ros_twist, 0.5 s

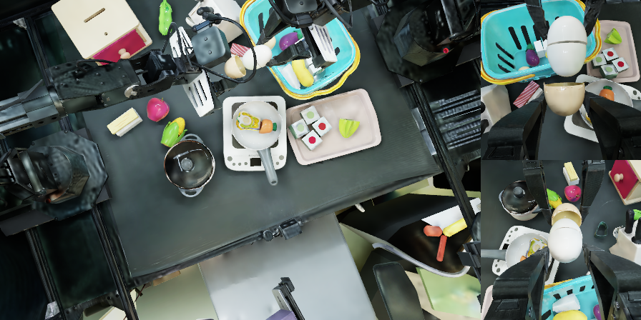R 31 -61 257, -1 78 -63, 100 -1 -2, 35. L 36 5 217, 0 -78 -63, -100 0 0, 37. Camera -175 61 859, 7 -1 -100, -36 -93 -1

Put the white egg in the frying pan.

right_twist: {linear: {x: -0.108, y: 0.008, z: -0.077}, angular: {x: -0.46, y: 0.12, z: -0.34}}
right_gripper: {position: 0.000}
left_twist: {linear: {x: 0.000, y: 0.000, z: 0.000}, angular: {x: 0.00, y: 0.00, z: 0.00}}
left_gripper: {position: 0.000}
